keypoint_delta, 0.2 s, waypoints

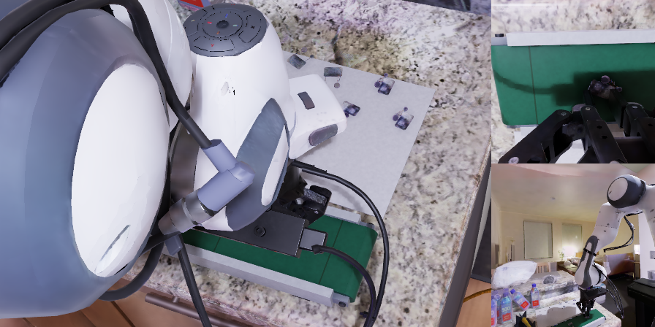R -96 818 428, 0 100 1, -93 0 38, 23. Camera 863, -14 84 52, 99 16 0

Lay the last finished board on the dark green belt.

R502499501479500508521500491
